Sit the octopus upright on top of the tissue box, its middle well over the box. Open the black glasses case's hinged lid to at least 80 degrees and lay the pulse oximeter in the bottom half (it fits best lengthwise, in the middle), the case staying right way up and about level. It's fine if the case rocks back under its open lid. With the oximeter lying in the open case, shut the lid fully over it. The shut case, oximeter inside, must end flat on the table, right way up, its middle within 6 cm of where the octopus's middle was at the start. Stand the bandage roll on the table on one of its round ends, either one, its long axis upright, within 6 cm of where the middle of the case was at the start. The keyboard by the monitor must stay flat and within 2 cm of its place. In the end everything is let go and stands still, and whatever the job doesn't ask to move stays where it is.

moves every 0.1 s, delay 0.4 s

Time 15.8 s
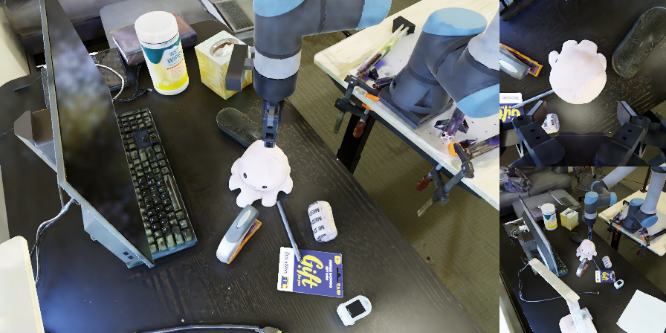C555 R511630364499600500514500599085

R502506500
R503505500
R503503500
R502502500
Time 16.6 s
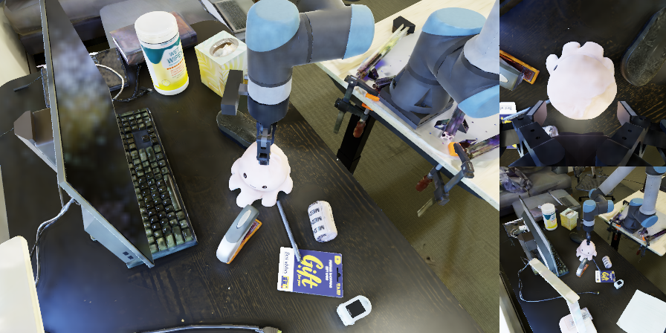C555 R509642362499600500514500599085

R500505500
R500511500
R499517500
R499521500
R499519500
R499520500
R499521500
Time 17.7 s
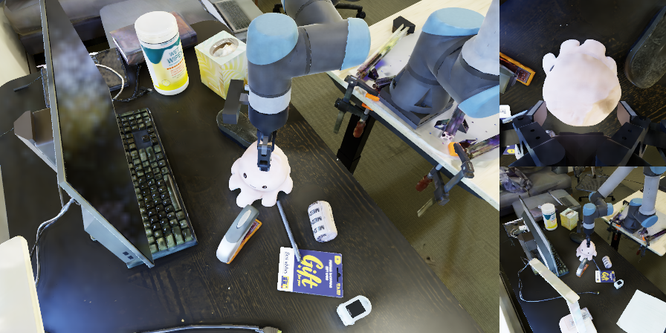C555 R509648362500600500514500599085

R499517500
R499513500
R499510500
R499507500500499500460
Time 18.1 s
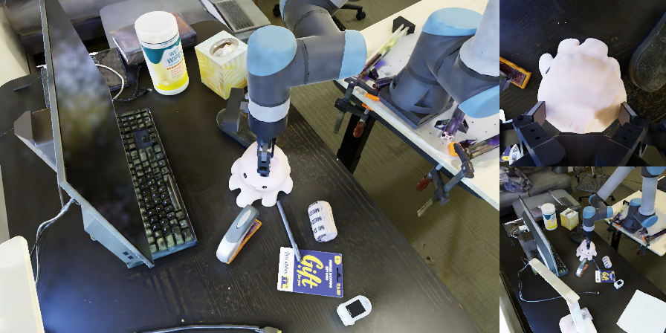C555 R509654362500600500514500599085

R499504500500499500460
R499502501500499500460
hold
R499500500500500500460
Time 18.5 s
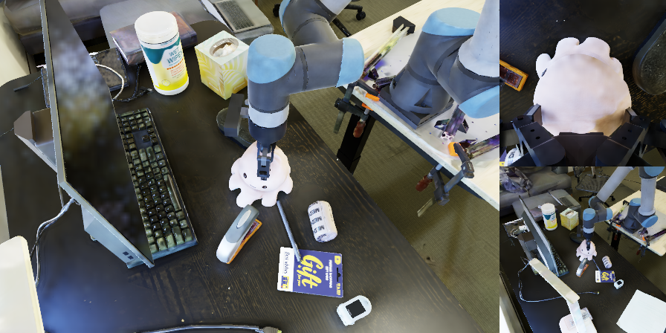C555 R509657362500600500514500599085

R499500500500500500460
R499500500500500500460
R499500500500500500460
R499499500500500500461
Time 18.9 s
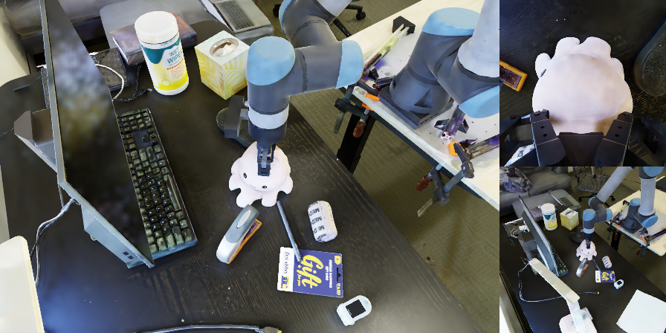C555 R509658362500600500513500599053

R499499500500500500469
R499499500500500500469
R500500500500500500469
R500500500
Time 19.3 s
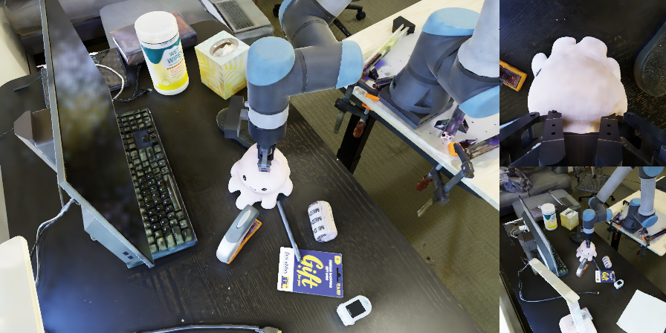C555 R509658362500600500513500599032

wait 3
R500494500
R500488500
R500482500
R500477500
R499474500
R499477500
R499476500
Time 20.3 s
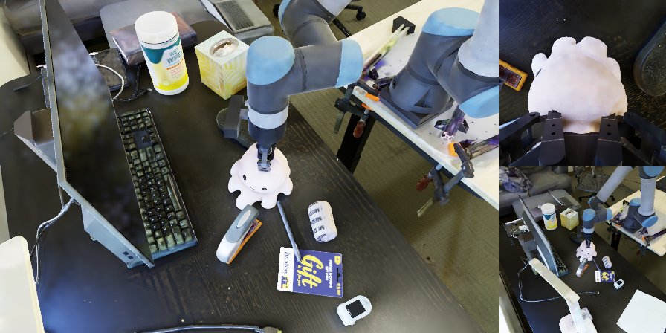C555 R509657362500600500513500599032

R499476500
R499475500
R499473500
R499478500
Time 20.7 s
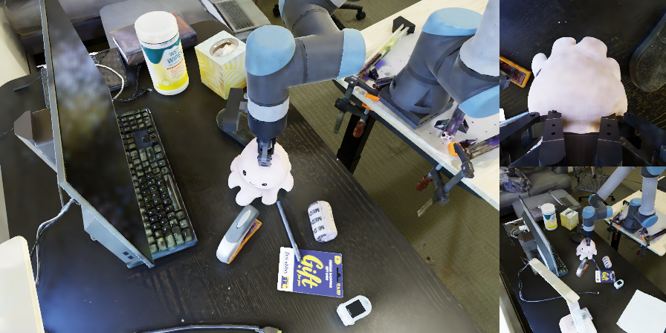C555 R509652362501600500513499599032

R499477500
R499477500
R500475500
R500473500
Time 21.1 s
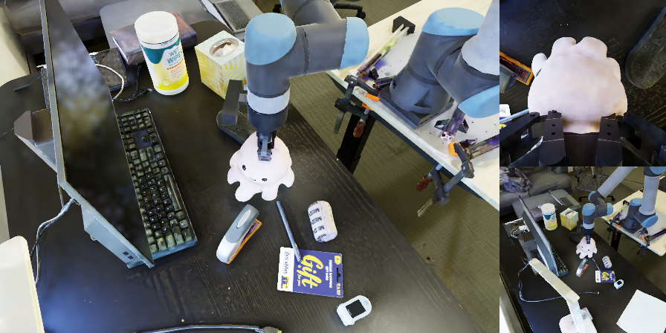C555 R509648362501600500513499599032

R500478500
R499483500
R499489500
R499493500
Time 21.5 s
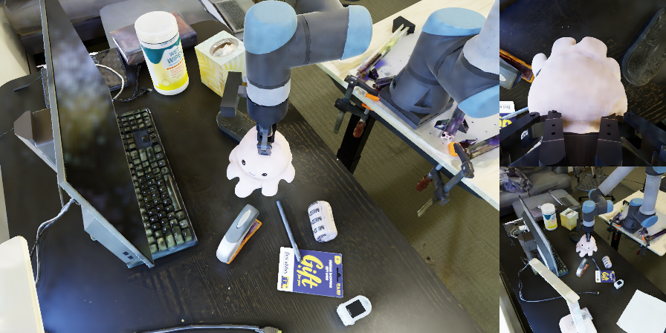C555 R509643362501600500513499599032

R499495500
R500496500
R500496500
R500497500
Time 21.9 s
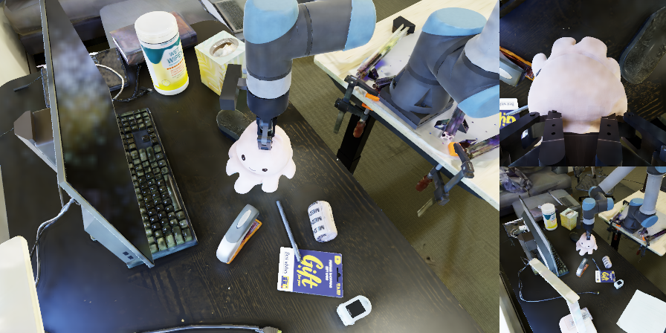C555 R509638362501600500513499599032

hold
hold
hold
hold
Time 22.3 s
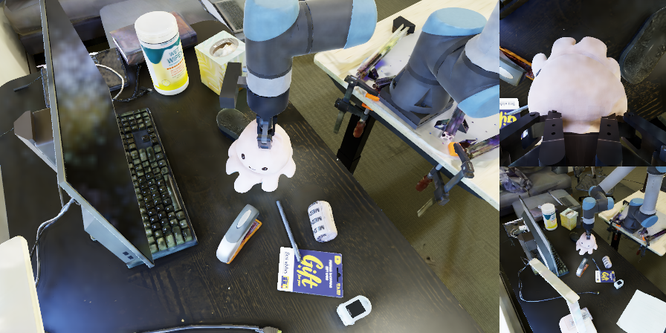C555 R509638362500600500513500599032

hold
R495499506500503500490
R483494522500510500490
R466486546500520500490
R449477577500532500490
R438468609500544500490
R449473594500537500490
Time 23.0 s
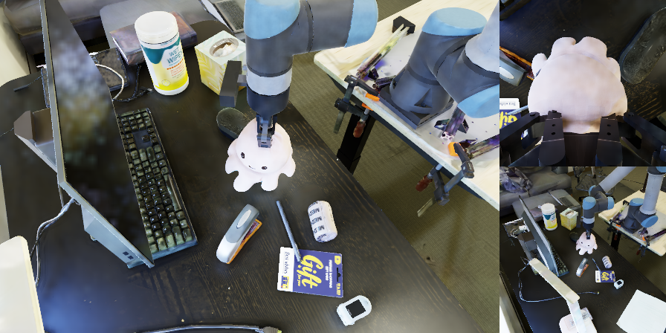C555 R508637363500600500514500599032

R450468615500543500490
R455464634499548500490
R467471610499539499490
R473467627499544499490
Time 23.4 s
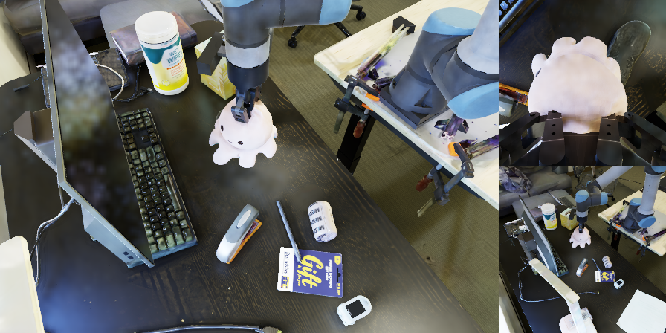C555 R498632378500600500536500593032

R482466633500546499490
R489473606500536499490
R496473609500537500490
R502476598500533500490
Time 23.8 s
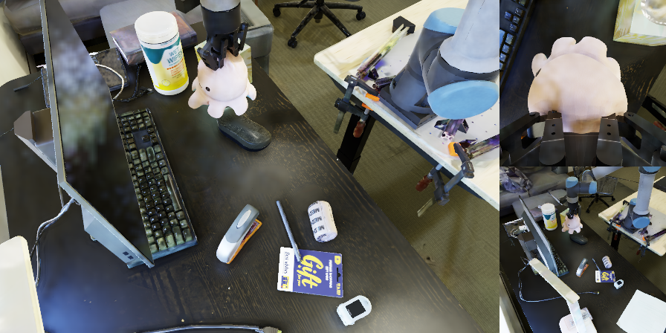C555 R487623407499600500567500575032

R504480581500527500490
R504486558500519499490
R503492535499512499490
R502497519499506499490
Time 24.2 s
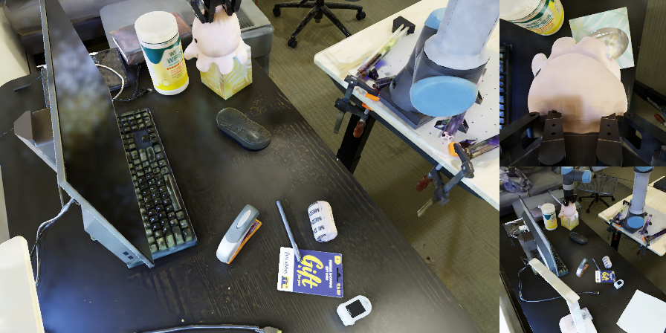C555 R483616434500600500587500549032

R501500509499503499490
R500502504
R500503501
R500503500
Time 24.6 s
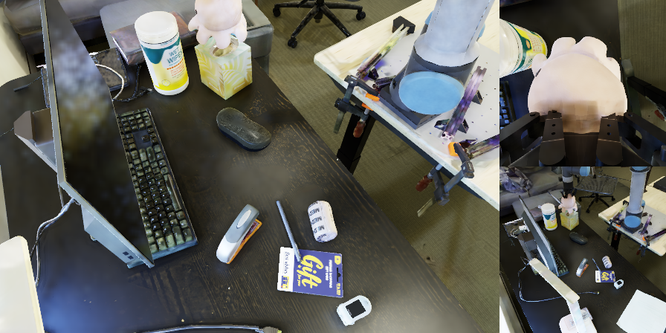C555 R484611450500600500595500532032

R500502499
hold
hold
hold
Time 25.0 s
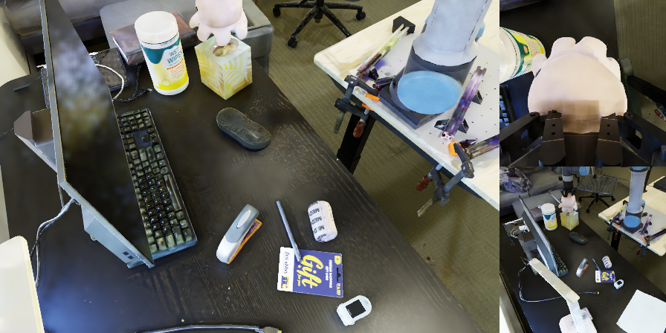C555 R484611452500600500595500530032

hold
R500506500
R500512500
R500518500
R500522500
R500524499
R500525499
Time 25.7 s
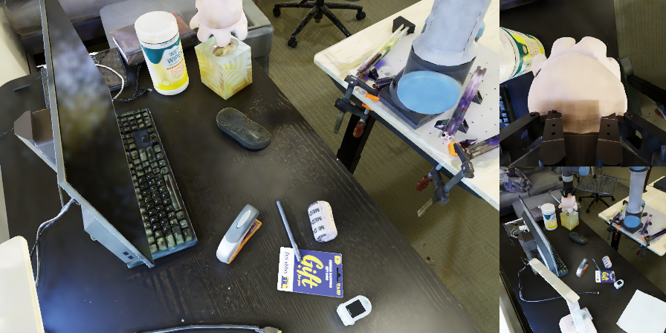C555 R484612452501600500595500530032

R500526499
R500524499
R500521499
R501518499
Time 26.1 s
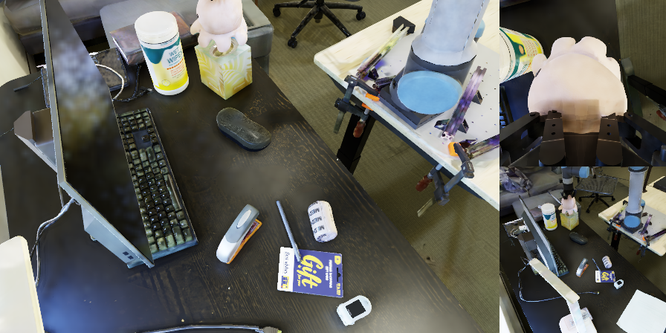C555 R484616452500600500595500530032

R501514499
R501511499
R501507500500501500540
R500505500500501500540
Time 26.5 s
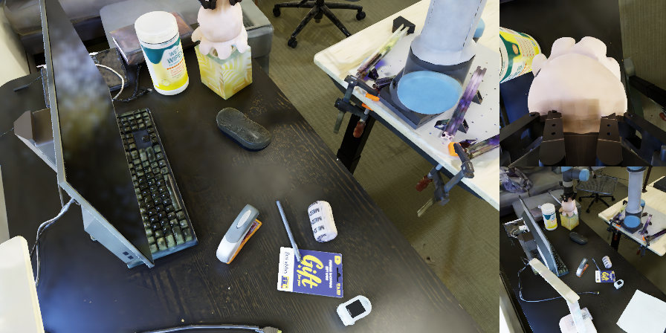C555 R484622452500600500595500530032

R500503500500501500540
R500502500500500500540
R501502500500500500540
R501501499500500500535
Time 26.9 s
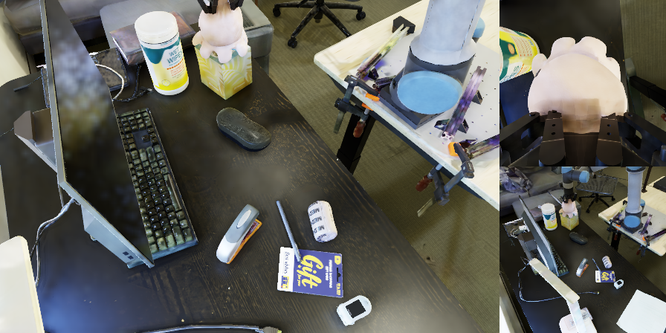C555 R484624452500600500595500530032

R501501499500500500520
R500500500500500500513
R500500500500500500512
hold
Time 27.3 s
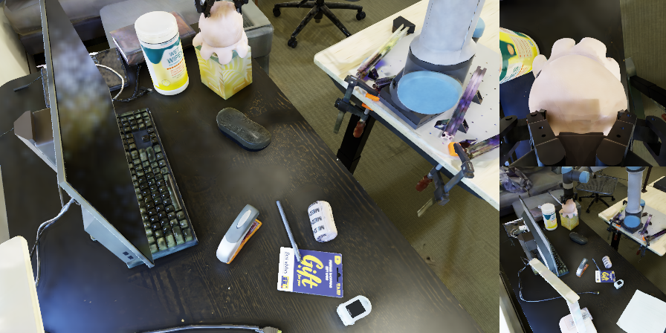C555 R484625452500600500596500530068

hold
hold
hold
hold
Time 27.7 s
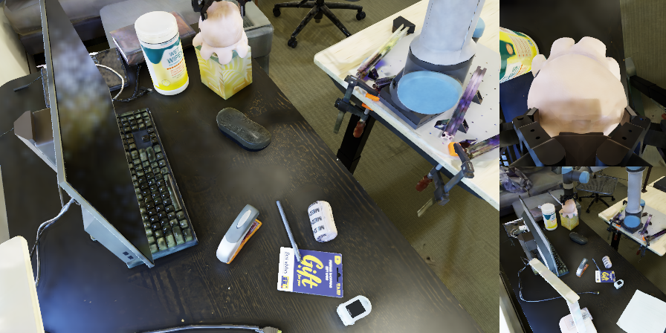C555 R484625452500600500596500530085

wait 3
R500494500
R500488500
R500482500
R500477500
R500478500
R499477500
R499476500
R499474500
